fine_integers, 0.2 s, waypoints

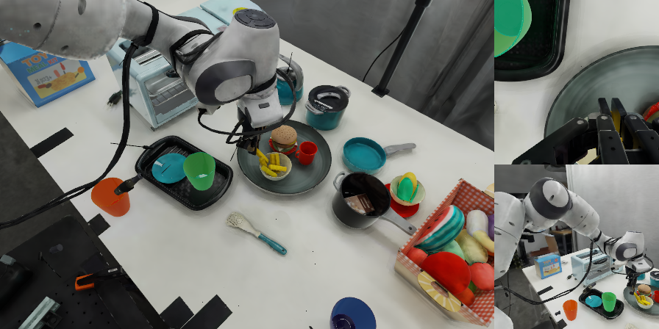R 662 49 73, 1 0 -100, 95 32 1, 10. Camera 305 -293 688, 41 42 -81, 71 -70 0
66200,4885,7290,18285,25485,46,962

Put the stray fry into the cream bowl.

66806,3743,8689,17621,24581,-1283,47
